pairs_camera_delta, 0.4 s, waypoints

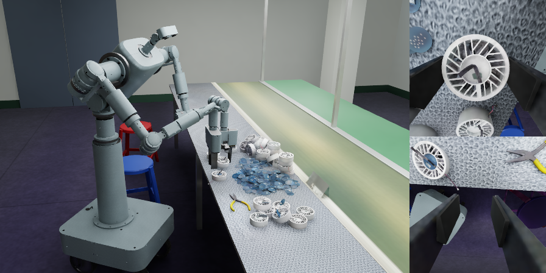R 38 131 1773, 0 94 34, 20 34 -92, 43. L 97 132 2056, -3 96 29, -93 8 -35, 75. Camera 866, 0 -94 -34

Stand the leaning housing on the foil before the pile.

R: position x=+0 y=+0 z=+0 rotation rx=+0.1 ry=-0.1 rz=-0.1 grip=-1 | L: position x=-5 y=+19 z=-49 rotation rx=-11.7 ry=+14.1 rz=-2.2 grip=-13
